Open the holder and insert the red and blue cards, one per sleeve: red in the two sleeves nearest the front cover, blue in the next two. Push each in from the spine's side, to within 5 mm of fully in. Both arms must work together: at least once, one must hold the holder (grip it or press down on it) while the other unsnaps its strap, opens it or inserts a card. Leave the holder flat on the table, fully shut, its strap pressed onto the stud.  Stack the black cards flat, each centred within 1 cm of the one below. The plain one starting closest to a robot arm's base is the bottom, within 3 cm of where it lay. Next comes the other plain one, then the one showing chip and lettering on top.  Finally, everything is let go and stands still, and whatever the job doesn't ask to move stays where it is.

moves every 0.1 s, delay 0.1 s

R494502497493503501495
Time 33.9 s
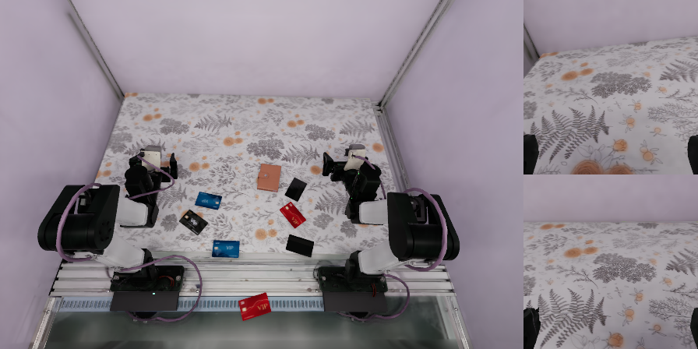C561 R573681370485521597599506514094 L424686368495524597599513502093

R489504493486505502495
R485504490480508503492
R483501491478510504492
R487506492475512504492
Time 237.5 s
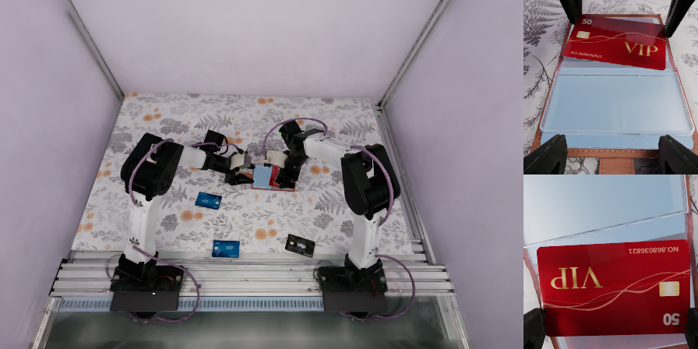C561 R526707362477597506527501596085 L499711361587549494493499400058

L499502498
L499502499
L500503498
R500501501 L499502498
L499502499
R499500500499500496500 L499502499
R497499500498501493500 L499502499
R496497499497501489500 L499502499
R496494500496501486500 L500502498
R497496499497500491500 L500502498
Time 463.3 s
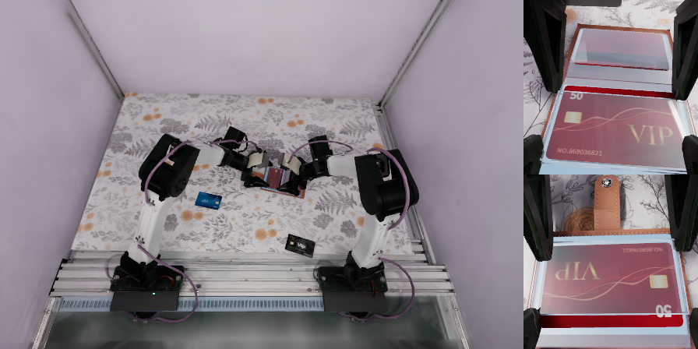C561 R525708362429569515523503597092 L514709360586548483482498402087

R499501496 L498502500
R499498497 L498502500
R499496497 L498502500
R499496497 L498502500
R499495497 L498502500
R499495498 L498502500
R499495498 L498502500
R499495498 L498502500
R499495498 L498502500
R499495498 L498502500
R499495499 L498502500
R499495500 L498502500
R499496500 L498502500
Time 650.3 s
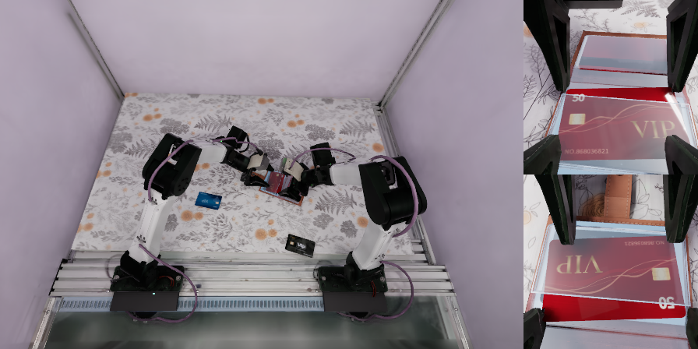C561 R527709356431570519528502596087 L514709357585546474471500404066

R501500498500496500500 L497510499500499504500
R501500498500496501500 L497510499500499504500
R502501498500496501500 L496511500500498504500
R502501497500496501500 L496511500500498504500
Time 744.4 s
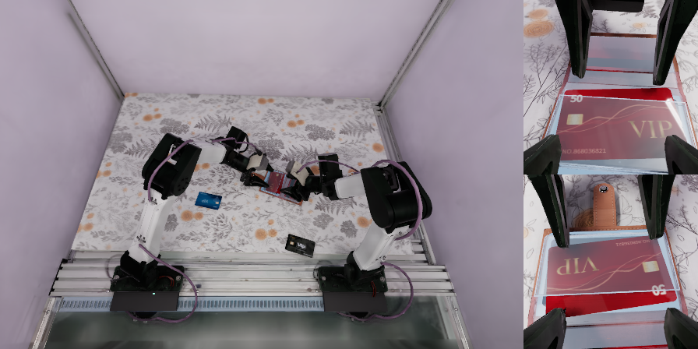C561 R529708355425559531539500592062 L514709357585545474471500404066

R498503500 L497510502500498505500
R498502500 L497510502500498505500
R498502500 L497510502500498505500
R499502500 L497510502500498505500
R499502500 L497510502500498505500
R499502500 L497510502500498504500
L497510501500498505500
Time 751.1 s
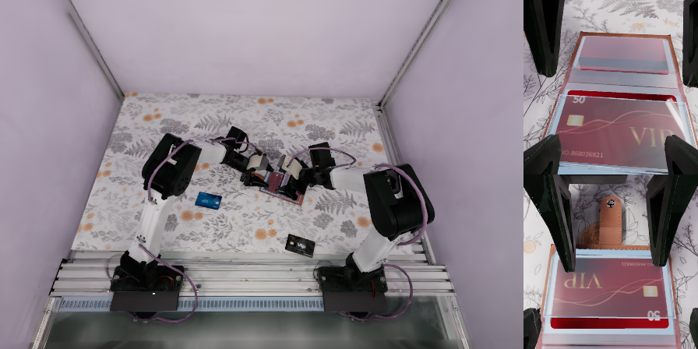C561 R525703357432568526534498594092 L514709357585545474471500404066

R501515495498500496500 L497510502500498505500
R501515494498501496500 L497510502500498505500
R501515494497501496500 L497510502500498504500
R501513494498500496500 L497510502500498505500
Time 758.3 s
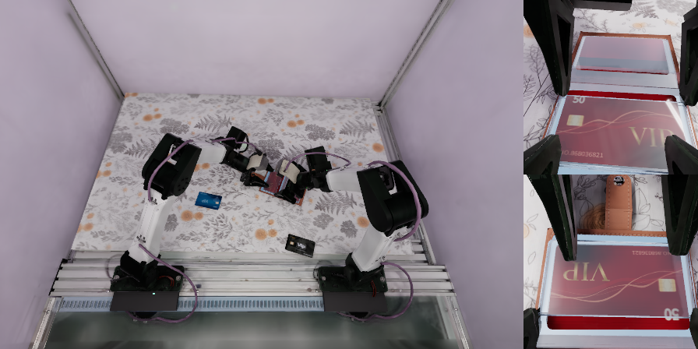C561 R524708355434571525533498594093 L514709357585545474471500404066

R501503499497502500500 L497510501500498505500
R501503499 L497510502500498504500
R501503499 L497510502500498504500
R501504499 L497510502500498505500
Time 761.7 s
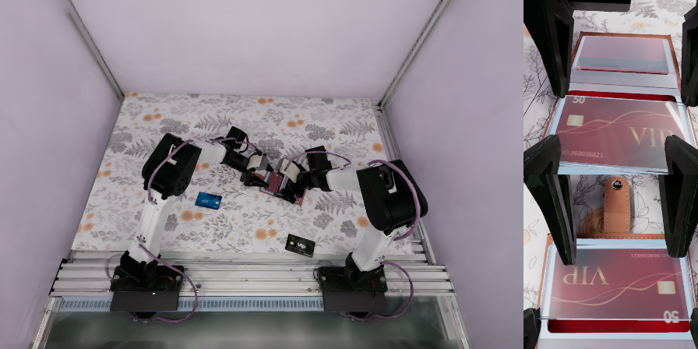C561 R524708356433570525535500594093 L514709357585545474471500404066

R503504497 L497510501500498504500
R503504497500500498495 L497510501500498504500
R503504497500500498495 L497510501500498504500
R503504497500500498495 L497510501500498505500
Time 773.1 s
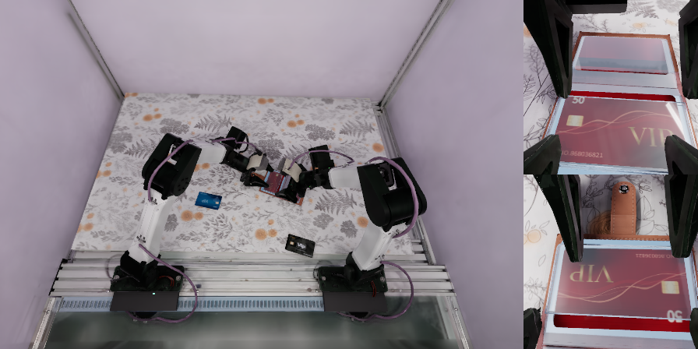C561 R524708355428566520530504595092 L514709357585545474471500404066

R507508502502504493500 L497510501500498505500
R507508502501504493500 L497510501500498505500
R507508502501504493500 L497510502500498504500
R507508502500504493500 L497510502500498504500
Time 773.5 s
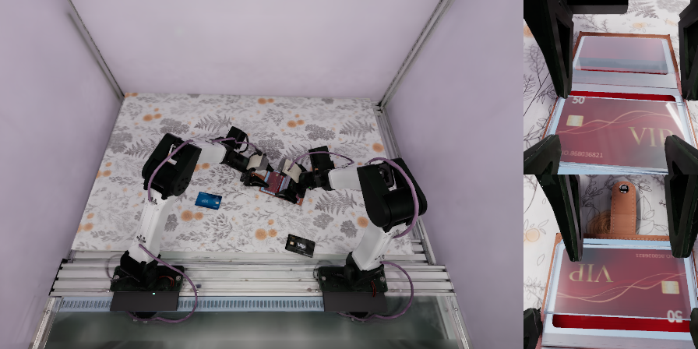C561 R524708355428566521530502595092 L514709357585545474471500404066

R507508502500504493500 L497510502500498505500
R507508502500504493500 L497510501500498505500
R507508502500504493500 L497510502500498505500
R507508502500504493500 L497510502500498505500
R507508502500504493500 L497510502500498504500
R507508502500504493500 L497510502500498504500
R507508502500504493500 L497510502500498505500
R507508501500504493500 L497510501500498505500
R507508502500504493500 L497510501500498505500
R506508501501505493500 L497510502500498504500
R506508501501505493500 L497510502500498504500
R506508501502505493500 L497510502500498505500
R506508501502505493500 L497510502500498505500
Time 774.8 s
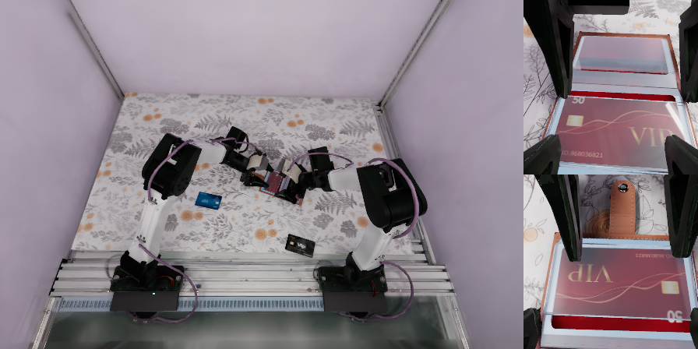C561 R524708355429567523531501595092 L514709357585545474471500404066

R506508501502505493500 L497510502500498504500
R506509501501505493500 L497510502500498504500
R506508501501505494500 L497510502500498505500
R506508501500504494500 L497510501500498505500
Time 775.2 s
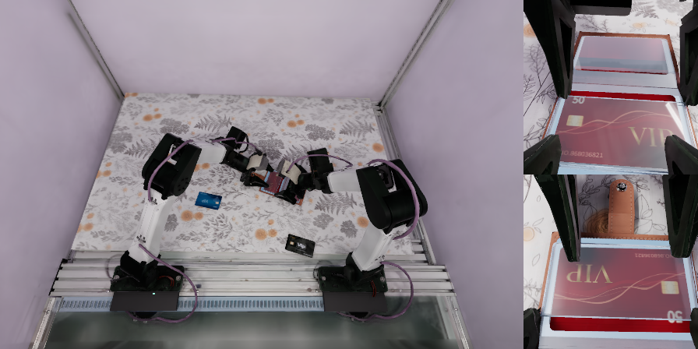C561 R524708355430567525532498595092 L514709357585545474471500404066

R506508501500504494500 L497510502500498504500
R506508501499504494500 L497510502500498504500
R506507501499504494500 L497510502500498505500
R506507501499504494500 L497510501500498504500
R506507501499504494500 L497510501500498504500
R506508501499504494500 L497510502500498505500
R506508501499504494500 L497510501500498505500
R506507501500504494500 L497510501500498505500
R506507501500504494500 L497510502500498504500
R506507501500504494500 L497510502500498504500
R506507501499504494500 L497510502500498505500
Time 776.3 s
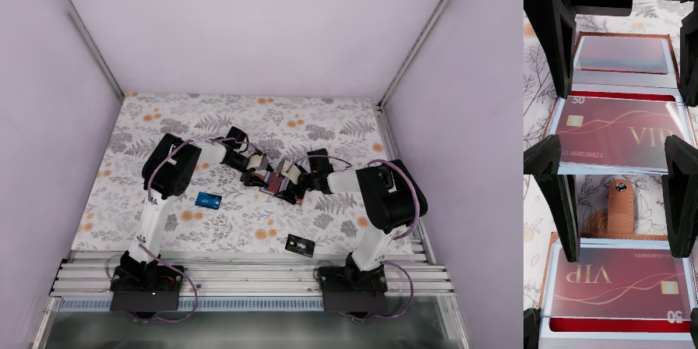C561 R524709355430567526533498595092 L514709357585545474471500404066

R506507501499504494495 L497510501500498505500
R506507501499504494495 L497510501500498504500
R506507500499503494495 L497510502500498504500
R506507500499503494495 L497510502500498504500
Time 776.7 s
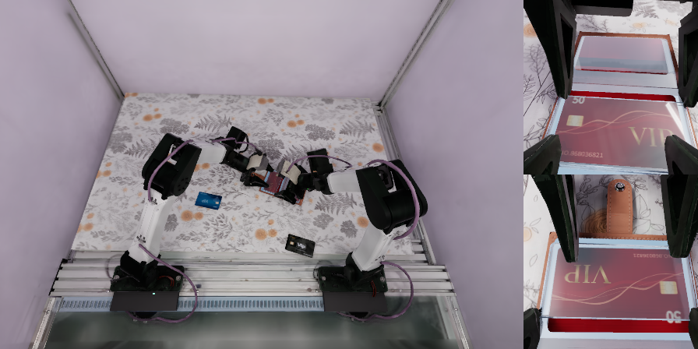C561 R524709355430567526533497594090 L514709357585545474471500404066

R506507500499503494495 L497510502500498505500
R506507500499503494508 L497510501500498505500
R506507500499503494500 L497510501500498504500
R506507500499503494500 L497510502500498504500
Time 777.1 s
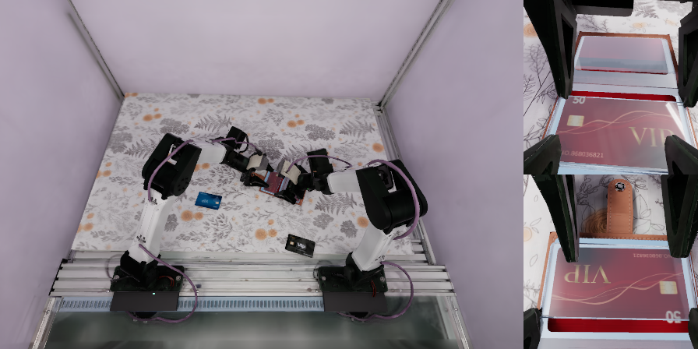C561 R524709355430567526533497594090 L514709357585545474471500404066

R506507500499503494500 L497510502500498504500
R506507500499503494500 L497510501500498504500
R506507500499503494500 L497510501500498505500
R506507500499503494500 L497510501500498504500
R506507500499503494500 L497510502500498504500
R506507500499503494500 L497510502500498504500
R506507500499503494500 L497510501500498504500
R506507500499503494500 L497510501500498504500
R506507500499503494500 L497510501500498505500
R506507500499503495500 L497510501500498505500
R506507500499503494500 L497510501500498504500
R506507500499503494500 L497510502500498504500
R506507500499503495500 L497510502500498505500
R506507500499503495500 L497510501500498505500
R506507500499503494500 L497510501500498504500
R506507500499503494500 L497510502500498504500
R506507500499503495500 L497510502500498504500
R506507500499503495500 L497510502500498504500
R506507500499503494500 L497510501500498505500
R506507500499503494500 L497510501500498504500
R506507500499503495500 L497510501500498504500
R506507500499503495500 L497510502500498504500
R506507500499503495500 L497510501500498505500
R506507500499503494500 L497510501500499504500
R506507500499503494500 L497510501500498504500
R506507500499503495500 L497510502500498505500
R506507500499503495500 L497510501500498505500
R506507500499503495500 L497510501500498504500
R506507500499503495500 L497510502500498504500
R506507500499503495500 L497510502500498504500
R506507500499503495500 L497510501500498505500
R506507500499503495500 L497510501500498505500
R506507500499503495500 L497510501500498504500
R506507500499503495500 L497510502500498504500
R506507500499503495500 L497510502500498504500
R506507500499503495500 L497510501500498505500
R507507500499504495500 L497510501500498505500
R507507500499505495500 L497510501500498504500
R507506500499506495500 L497510502500498504500
R508506500499507494500 L497510502500498505500
R508506500499508494500 L497510502500498505500
R509505500498509494500 L497510501500498504500
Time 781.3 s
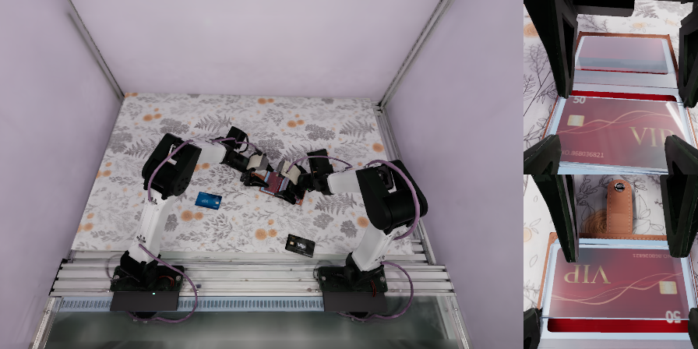C561 R524709355431567527534497594090 L514709357585545474471500404066

R509505500498509494500 L497510502500498504500
R510505500498509495500 L497510502500498505500
R510505499498508495500 L497510502500498505500
R510504499498508495500 L497510501500498505500
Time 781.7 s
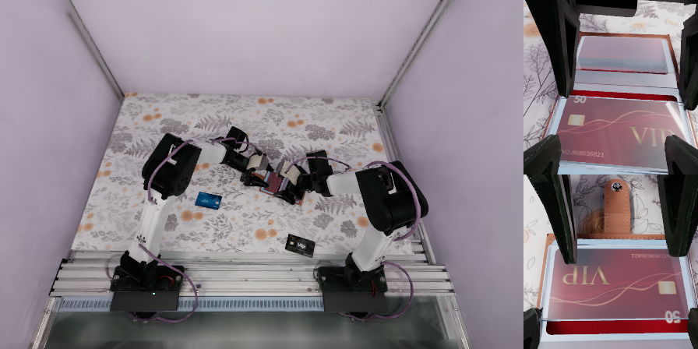C561 R524709355432567529536496593089 L514709357585545474471500404066

R509505499498507495500 L497510502500498505500
R509505499497506495500 L497510502500498505500
R509505500498505495500 L497510502500498505500
R507505499498504495500 L497510502500498505500
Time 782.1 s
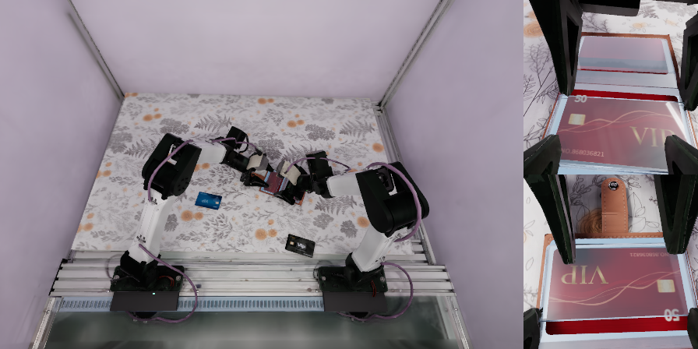C561 R524709355433567531538496592089 L514709357585545474471500404066

R507504499498504496500 L497510502500498504500
R507504499498504496500 L497510502500498505500
R508505499498504496500 L497510502500498505500
R507505499498504496500 L497510502500498505500
R507504499498504496500 L497510502500498505500
R507505499498504496500 L497510502500498505500
R507505498498503496500 L497510502500498505500
R507504499498503496500 L497510502500498505500
R507504499498503496500 L497510502500498505500
R507505499498503496506 L497510502500498505500
R507504499498503496500 L497510502500498505500
R507504499498503496500 L497510502500498505500
R507504499498503496500 L497510502500498505500
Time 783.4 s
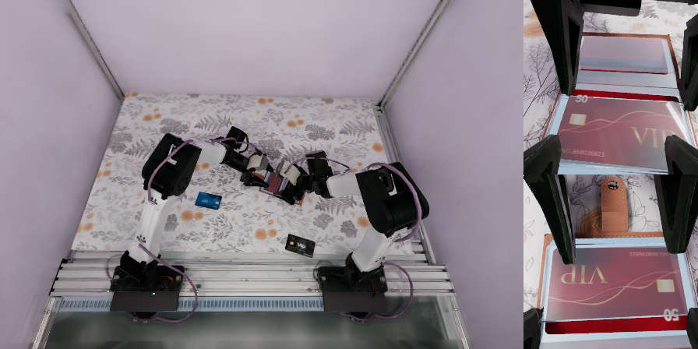C561 R524709355433568531539496592088 L514709357585545474471500404066

R507504499499503496500 L497510502500498505500
R507504500499503496500 L497510502500498505500
R507504500499503496500 L497510502500498505500
R507504499498503496500 L497510502500498505500
R507504499498503496500 L497510502500498505500
R507504499498503496500 L497510502500498505500
R507504500499503496500 L497510502500498505500
R507504500499503496500 L497510502500498505500
R507504500499503497500 L497510502500498504500
R507504499498503496500 L497510502500498505500
R507504499498503496500 L497510502500498505500
R507504499498503496500 L497510501500498505500
R507504500499503496500 L497510502500498505500
R507504500499503497500 L497510502500498505500
R507504500499503497500 L497510502500498505500
R507504499498503496500 L497510502500498505500
R507504499498503496500 L497510502500498505500
R507504499498503496500 L497510502500498505500
R507504499499504497500 L497510502500498505500
R507504500499505497500 L497510502500498505500
R508504499499506497500 L497510502500498505500
R508504499498506497500 L497510502500498505500
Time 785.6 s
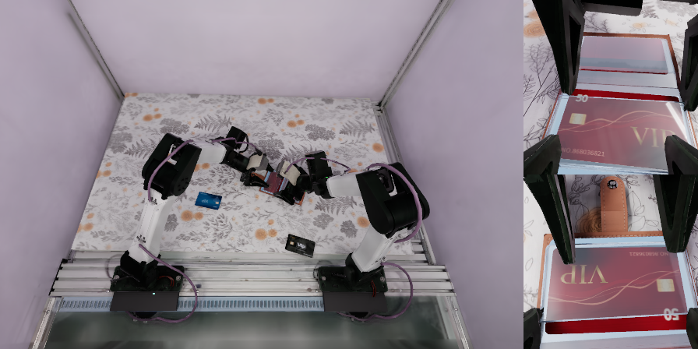C561 R524709355434568532540496592088 L514709357585545474471500404066

R508504499498506497506 L497510502500498505500
R508503501499506498500 L497510502500498505500
R508503501499506498500 L497510502500498505500
R508503501499506498506 L497510502500498505500
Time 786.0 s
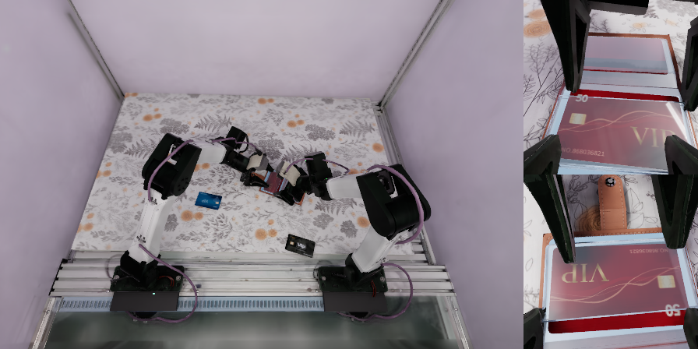C561 R524709355435569533543496590085 L514709357585545474471500404066

R508502501499505498500 L497510502500498505500
R507502502501503497500 L497510502500498505500
R507501503503501496500 L497510502500498505500
R506501503503500496500 L497510502500498505500
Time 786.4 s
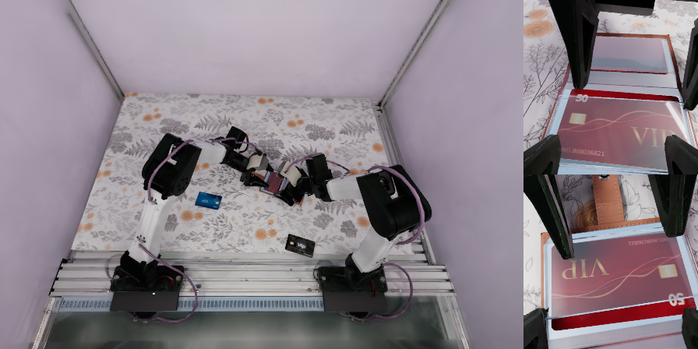C561 R525709354436569534548501588082 L514709357585545474471500404066

R506501503504499496500 L497510502500498505500
R506501503504499496500 L497510502500498505500
R506501503504499496500 L497510502500498505500
R506501503504499496500 L497510502500498505500
R506501503504499496500 L497510502500498505500
R506501503504499496500 L497510502500498505500
R506501503504499496500 L497510502500498505500
R506501503504499496500 L497510502500498505500
R506501503504499496500 L497510502500498505500
R506501503504499496514 L497510502500498505500
R506501503504499496511 L497510502500498505500
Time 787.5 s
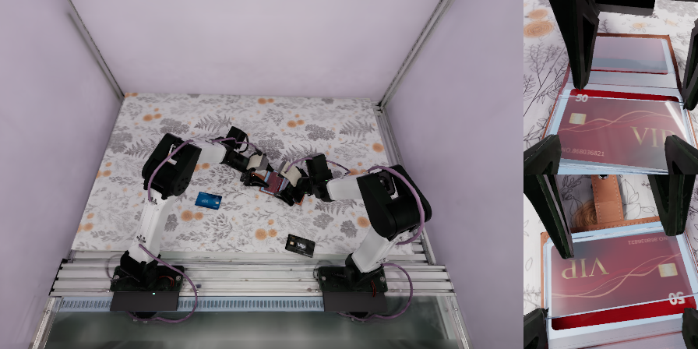C561 R525709354437570534548501587084 L514709357585545474471500404066

R505501502503499496508 L497510502500498505500
R503502499502497497500 L497510502500498505500
R503502499502497498500 L497510502500498505500
R502501500502497498500 L497510502500498505500
R502501500502497498500 L497510502500498505500
R502502499502497498500 L497510502500498505500
R502501500502497498500 L497510502500498505500
R502501500502497498500 L497510502500498505500
R502501499502498498500 L497510502500498505500
R502501500502498498500 L497510502500498505500
R502501500502497498500 L497510502500498505500
R502502499502498498500 L497510502500498505500
R502502499502497498500 L497510502500498505500
R502501500502498498500 L497510502500498505500
R502502499502498498500 L497510502500498505500
R502502499502498498500 L497510502500498505500
R502502499502497498500 L497510502500498505500
R502502499502498498500 L497510502500498505500
R502502499502498498500 L497510502500498505500
R502502498501496498500 L497510502500498505500
R502502498500495499500 L497510502500498505500
R502502497499495499500 L497510502500498505500
R501502498499494500500 L497510502500498505500
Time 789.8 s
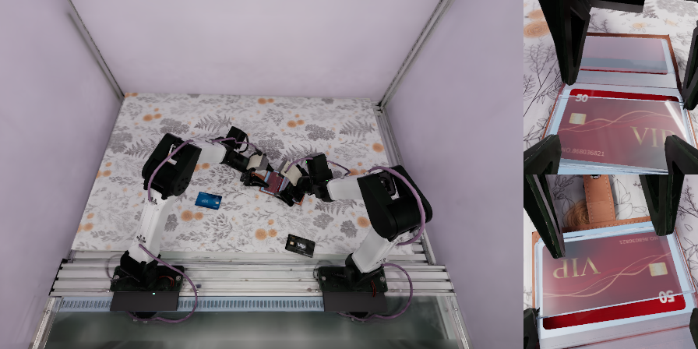C561 R526709355438570536549499587093 L514709357585545474471500404066

R501502498499493500500 L497510502500498505500
R501502498499492500500 L497510502500498505500
R499502498499491500500 L497510502500498505500
R498502498499491500500 L497510502500498505500
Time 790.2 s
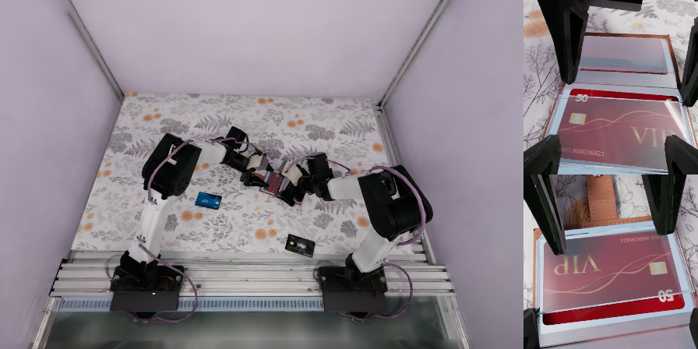C561 R526709355438570535547498588093 L514709357585545474471500404066

R498502498499490501500 L497510502500498505500
R498502498499490501500 L497510502500498505500
R498502498499490501500 L497510502500498505500
R497502498499490501500 L497510502500498505500
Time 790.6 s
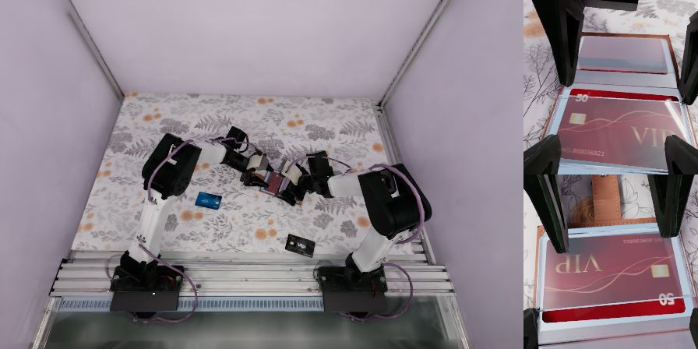C561 R526709355436570531543498590093 L514709357585545474471500404066

R498502497499492501500 L497510502500498505500
R498502497499493501500 L497510502500498505500
R497502497499494502500 L497510502500498505500
R498502497499495502500 L497510502500498505500
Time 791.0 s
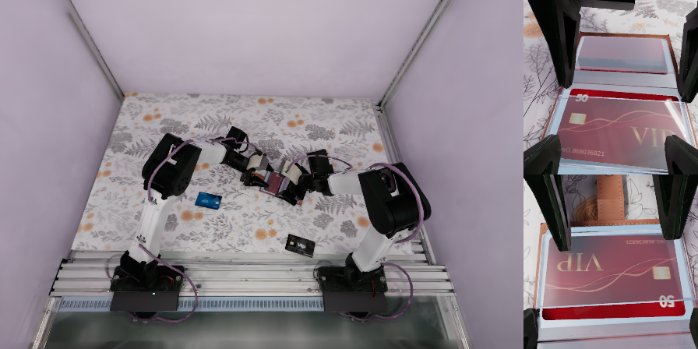C561 R526709355436571529539498592093 L514709357585545474471500404066

R497502497498495502500 L497510502500498505500
R498502497498495502500 L497510502500498505500
R498502498499495502500 L497510502500498505500
R497502497499495502500 L497510502500498505500
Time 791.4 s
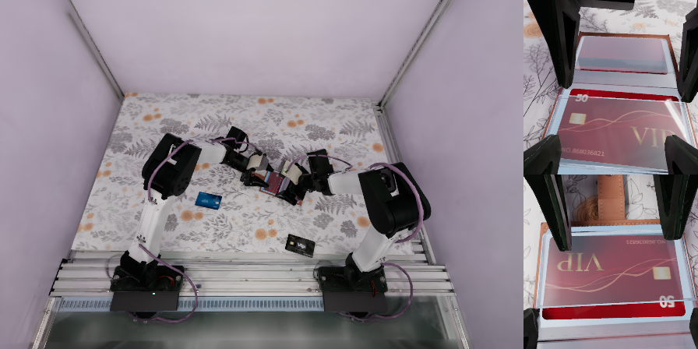C561 R526709355436571529539498592093 L514709357585545474471500404066

R497502497499496502500 L497510502500498505500
R497502497498496502500 L497510502500498505500
R497502498498496502500 L497510502500498505500
R497502498499496502500 L497510502500498505500
R497502498499496501500 L497510502500498505500
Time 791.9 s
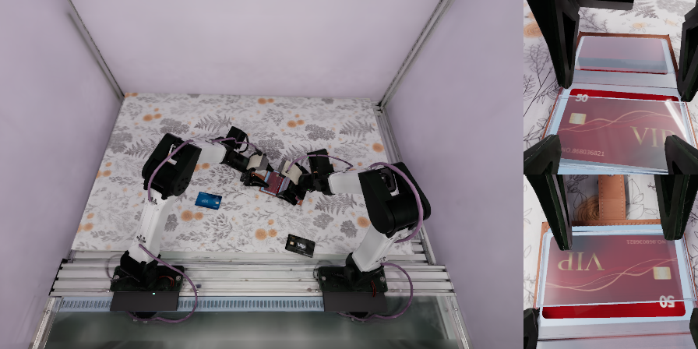C561 R526709355435571528538498592093 L514709357585545474471500404066

R497502498499497501500 L497510502500498505500
R497502498499497501500 L497510502500498505500
R497502498498497502495 L497510502500498505500
R497502498498497502495 L497510502500498505500
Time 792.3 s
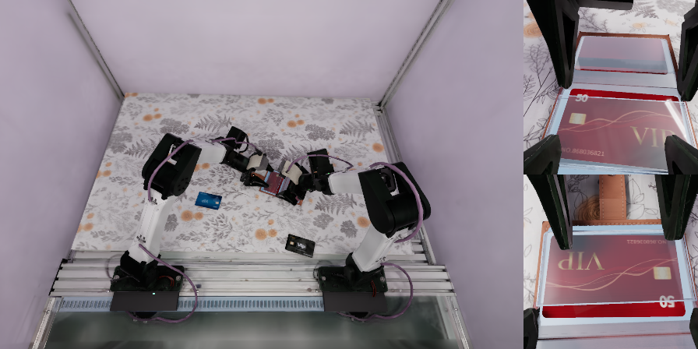C561 R526709355435571528538498593093 L514709357585545474471500404066

R497502498498497502500 L497510502500498505500
R498502499 L497510502500498505500
R498501499 L497510502500498505500
R498501499 L497510502500498505500
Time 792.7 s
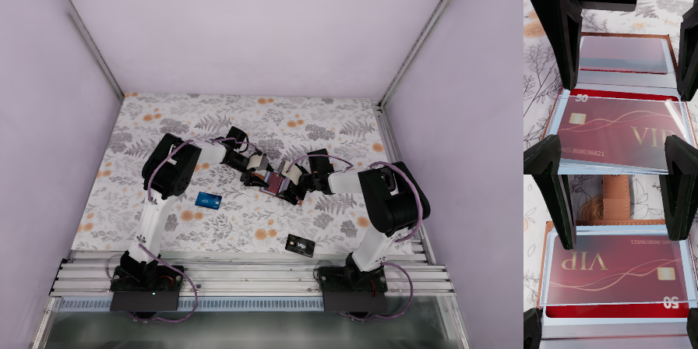C561 R526709355434570527537499593089 L514709357585545474471500404066

R498501499 L497510502500498505500
R498501499 L497510502500498505500
R498501499 L497510502500498505500
R498501499 L497510502500498505500
R498501499 L497510502500498505500
R498501499 L497510502500498505500
R498501499 L497510502500498505500
R498501499 L497510502500498505500
R498501499 L497510502500498505500
R498501499 L497510502500498505500
R498501499 L497510502500498505500
R498501499 L497510502500498505500
R498501499 L497510502500498505500
R498501499 L497510502500498505500
R498501499 L497510502500498505500
R498501499 L497510502500498505500
R497501500 L497510502500498505500
R497502500499497501500 L497510502500498505500
R496502500498497501500 L497510502500498505500
R496502500498496501500 L497510502500498505500
R496502500499496501500 L497510502500498505500
R495501501499496502500 L497510502500498505500
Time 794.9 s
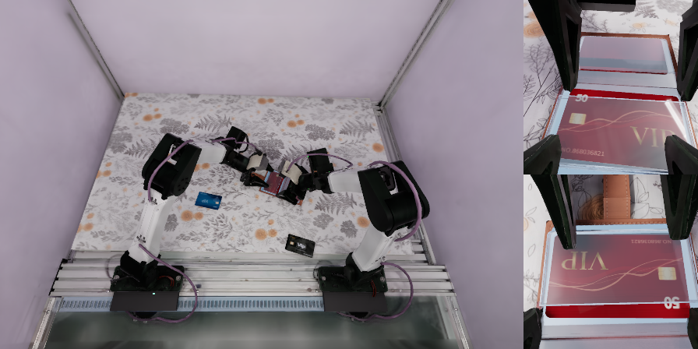C561 R526709355434571525536500593089 L514709357585545474471500404066

R495501501499496502500 L497510502500498505500
R495501501500496502500 L497510502500498505500
R495501501500496502500 L497510502500498505500
R495501501500496502500 L497510502500498505500
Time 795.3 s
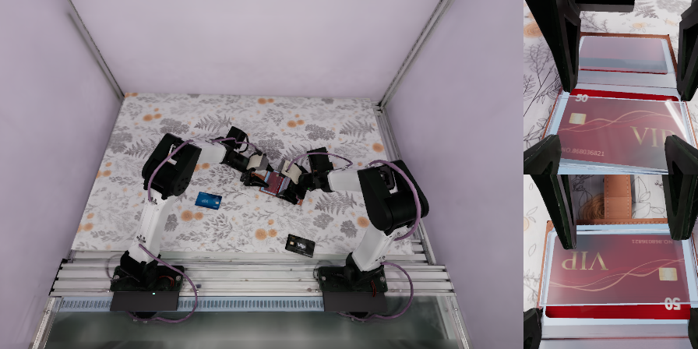C561 R526709355434571524536501593089 L514709357585545474471500404066

R495501501500496502500 L497510502500498505500
R495501501501497502500 L497510502500498505500
R495501501501497502500 L497510502500498505500
R495501501501497502500 L497510502500498505500
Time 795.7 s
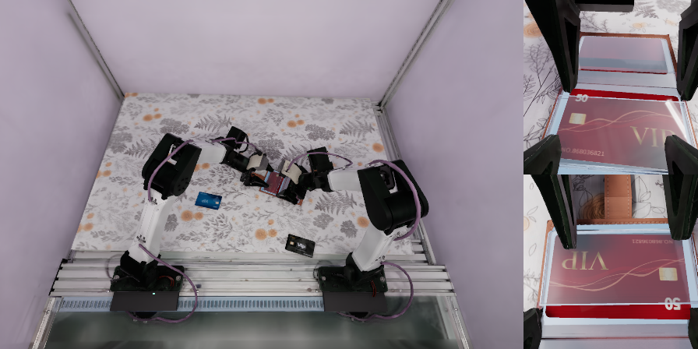C561 R526709355434571524535502594089 L514709357585545474471500404066

R495501500500497502500 L497510502500498505500
R495502500500497501500 L497510502500498505500
R495502500500497501500 L497510502500498505500
R495501500500497502500 L497510502500498505500
R495501501500497502500 L497510502500498505500
R495501501501497502500 L497510502500498505500
R495501501501496502500 L497510502500498505500
R495500501501496502500 L497510502500498505500
R495500501500495502500 L497510502500498505500
R495500501501495502500 L497510502500498504500
R494500501501495502500 L497510502500498505500
R494500501501495502500 L497510502500498505500
R494499501501494502500 L497510502500498505500
R494499501501494502500 L497510502500498505500
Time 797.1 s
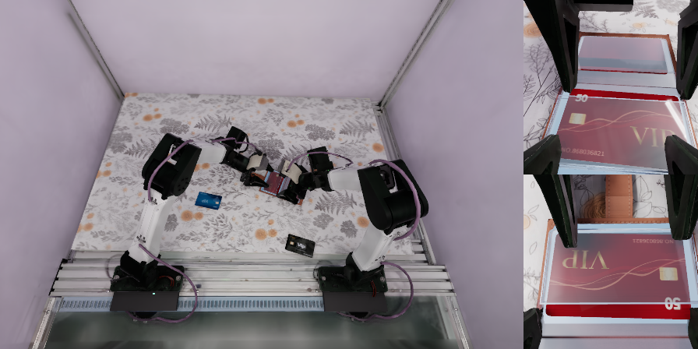C561 R526709355434572523534501594089 L514709357585545474471500404066

R494499502501494502500 L497510502500498505500
R494499501501495502500 L497510502500498505500
R494499501501495503500 L497510502500498505500
R493499501502495503500 L497510502500498504500
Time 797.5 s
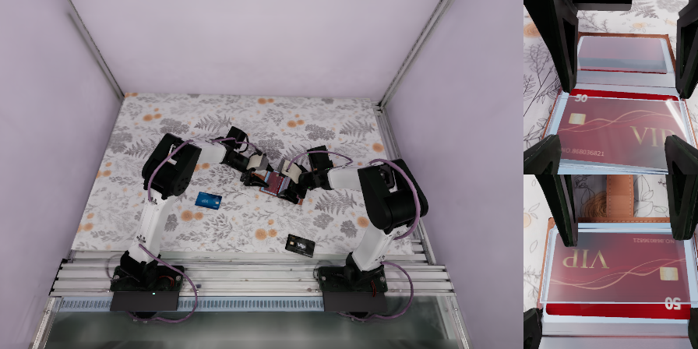C561 R526709355434572522533502594089 L514709357585545474471500404066

R493499501502496503500 L497510502500498504500
R494499501502496503500 L497510502500498505500
R494500501501496503500 L497510501500498505500
R494500500501496503500 L497510501500498504500
R494500500501496503500 L497510502500498504500
R494500500501496503500 L497510502500498505500
R494500500501496503500 L497510501500498505500
R494500500501496502500 L497510501500498505500
R494500500501496502500 L497510502500498504500
R494500500501497503500 L497510502500498504500
R494500501501498503500 L497510502500498505500
R493500500501499503500 L497510501500498505500
R493501500501500503500 L497510501500498505500
R493501500 L497510502500498505500
R494501500 L497510502500498505500
R493501500 L497510502500498504500
R493501500 L497510502500498504500
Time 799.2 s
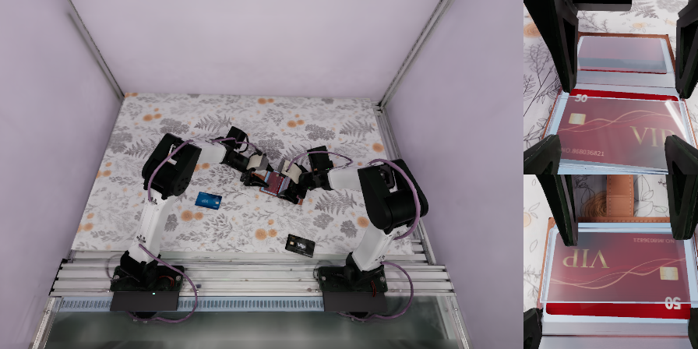C561 R526709355434572522533501594089 L514709357585545474471500404066

R493501500 L497510502500498505500
R493501500 L497510501500498505500
R494501500 L497510501500498505500
R493501500 L497510502500498504500
R493500500 L497510502500498505500
R493500500 L497510502500498505500
R494501500 L497510501500498505500
R493501500 L497510502500498505500
R493500500 L497510502500498505500
R493500500500500502495 L497510502500498505500
R493500500500500502495 L497510502500498505500
R494501500500500502495 L497510502500498505500
R494501501501500502507 L497510502500498504500
R494501501 L497510502500498505500
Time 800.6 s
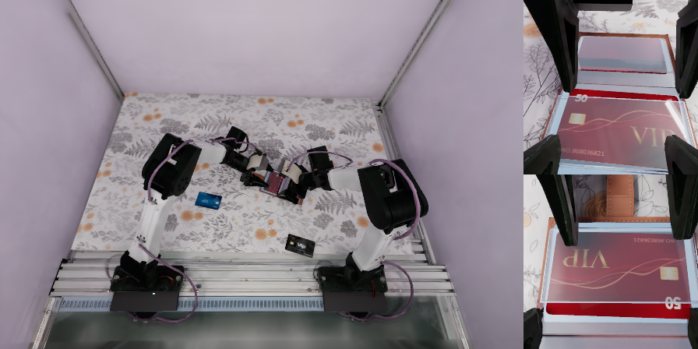C561 R526709355434572522533501594088 L514709357585545474471500404066

R493501500 L497510502500498505500
R493500500 L497510501500498505500
R494500500 L497510502500498504500
R494500501 L497510502500498505500
R494501501 L497510502500498504500
R494501501 L497510501500498505500
R494501500 L497510502500498505500
R493500501 L497510502500498504500
R493500500 L497510502500498504500
R494501500 L497510502500498505500
R494501501 L497510501500498505500
R494501501 L497510501500498504500
R494501500 L497510502500498505500
R494501501 L497510502500498505500
R493501500 L497510502500498504500
R494500500 L497510502500498504500
R495500500501501502500 L497510502500498505500
R496500500501502502500 L497510501500498505500
R496500500501503502500 L497510501500498505500
R496500500500504502500 L497510502500498505500
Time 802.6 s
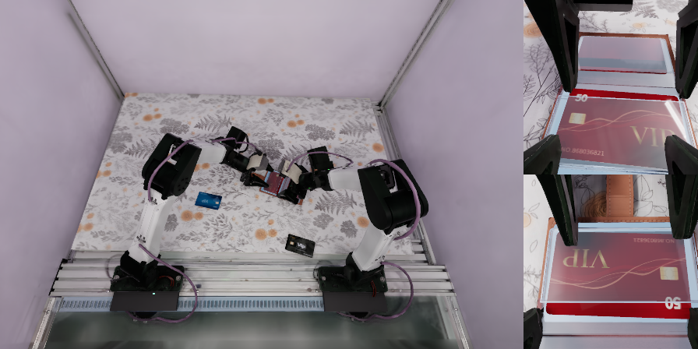C561 R526709355434571523534501594088 L514709357585545474471500404066

R497500499500504502500 L497510502500498505500
R497500499500504501500 L497510502500498505500
R497500500500504501500 L497510502500498505500
R497500500500504501500 L497510502500498505500
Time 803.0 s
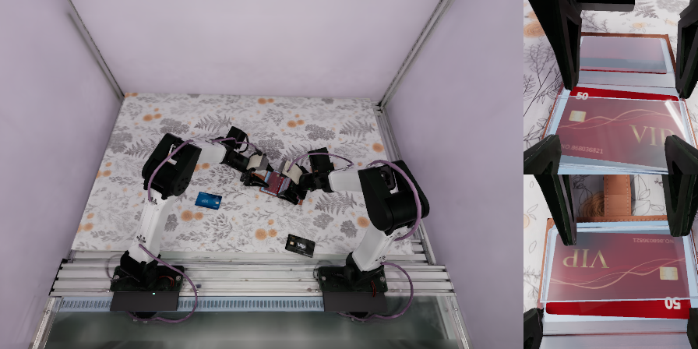C561 R526709355434571524536501593088 L514709357585545474471500404066

R497500500500503501500 L497510502500498505500
R497500500500503501500 L497510502500498504500
R497500500 L497510502500498504500
R497500500 L497510502500498505500
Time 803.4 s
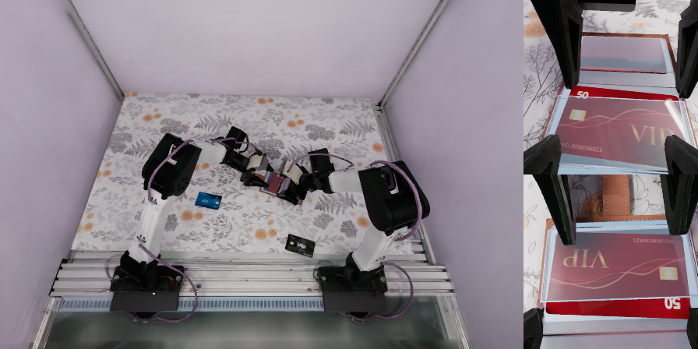C561 R527709354434571525537501593088 L514709357585545474471500404066

R497500500 L497510501500498505500
R497500500 L497510501500498505500
R497500500 L497510502500498504500
R496500500 L497510502500498505500
R496500500 L497510502500498505500
R496500500 L497510502500498505500
R497500500 L497510502500498505500
R497500500 L497510502500498505500
R497500500 L497510502500498505500
R497500500500503500500 L497510502500498504500
R498500499500503500500 L497510502500498504500
R498500499500504500500 L497510502500498505500
R499500500500505500500 L497510501500498505500
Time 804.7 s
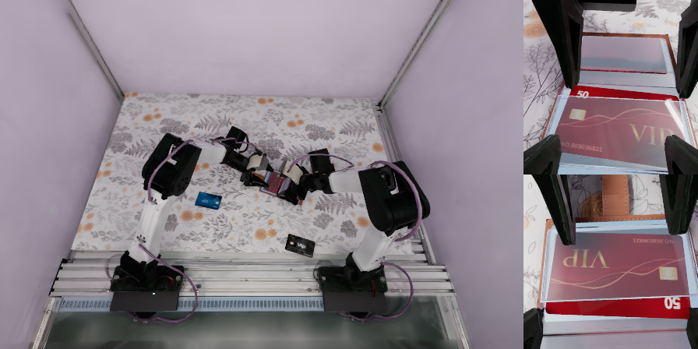C561 R527709354434570526537501593087 L514709357585545474471500404066

R499500500500505500500 L497510501500498505500
R500500500500504500500 L497510502500498504500
R500500500500504499500 L497510502500498505500
R499501500500503499500 L497510502500498505500
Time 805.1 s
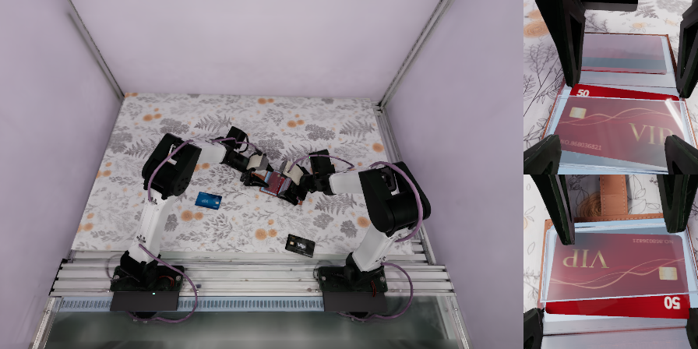C561 R527709354434570527539501592087 L514709357585545474471500404066

L497510502500498505500
L497510502500498504500
L497510502500498505500
L497510502500498505500
L497510502500498505500
L497510502500498504500
L497510502500498505500
L497510502500498505500
L497510501500498505500
L497510502500498505500
L497499502500498505500
L497488502500498505500
L497488502500498505500
L497489502500498504500
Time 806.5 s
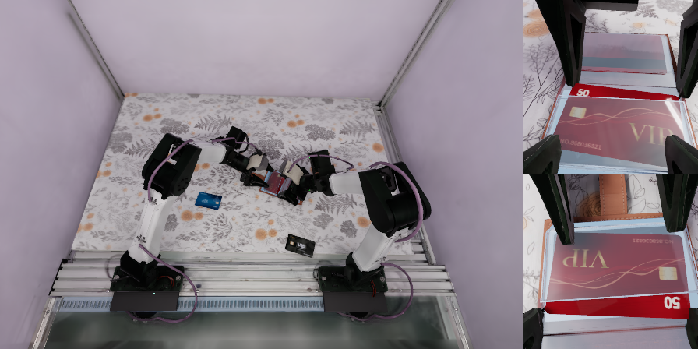C561 R527709354434570527539501592087 L514709357585546474471500404066

L497489501500498503500
L498489501
L498489500
L498489500
L498489500
L498489500
L498489500
L499489501
L498489501
L499489501
L498489500
L498489500
L498489500
L499489501
L499489501
L499489500
L499489500
